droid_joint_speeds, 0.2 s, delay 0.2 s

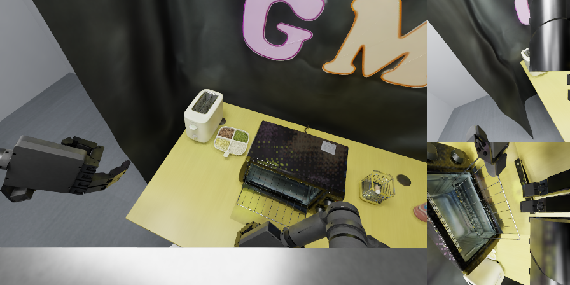R joints 98 -95 37 100 30 -86 86, 195 -202 126, 75 -39 -54, -25 -91 32, 57, tips -106 -41 149, -129 -99 151, -108 -119 154, -52 -80 41, -34 -101 42. L joints -102 -63 -128 111 -90 -132 -45, 354 402 364, 90 29 -33, 29 -96 -4, 163, tips -105 6 160, -199 182 118, -177 207 118, -47 84 40, -29 104 40. Torso joints 30. Base. Camera 36 0 850, 59 0 -81, 0 -100 0

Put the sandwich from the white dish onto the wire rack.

[-0.39, 0.13, 0.05, 0.43, -0.30, 0.29, 0.02, 0.61, 0.001, 0.006, 0.003, -0.012, -0.011, 0.001, -0.012, -0.012, 0.001, 0.000, 0.000, 0.000, 0.000, 0.000, 0.000, 0.00, 0.00, 0.00, 0.00, 0.00, 0.00, 0.00, 0.03, 0.000, 0.000, 0.000, 0.000, 0.000, 0.000, 0.000, 0.000, 0.000, 0.000, 0.000, 0.000, 0.000, 0.000, 0.000, 0.000, 0.000, 0.000, 0.00]
